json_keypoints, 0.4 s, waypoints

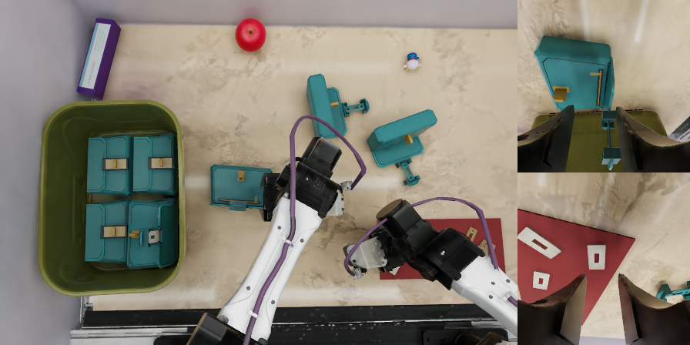R 253 -145 58, 1 4 -100, 95 31 2, 37. L 340 153 111, 0 7 -100, -100 0 0, 40. Camera 307 199 870, 12 -4 -99, -1 -100 4
{"right": {"points": [252.2, -149.5, 178.0, 226.2, -153.9, 57.6, 279.9, -136.0, 58.6]}, "left": {"points": [340.1, 145.4, 230.7, 309.5, 153.5, 111.1, 369.7, 153.5, 110.8]}}

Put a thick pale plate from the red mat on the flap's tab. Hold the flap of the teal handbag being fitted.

{"right": {"points": [247.6, -160.6, 163.5, 219.7, -170.7, 43.9, 273.2, -154.1, 43.2]}, "left": {"points": [341.2, 145.2, 225.6, 308.8, 155.1, 106.5, 369.2, 155.0, 105.4]}}
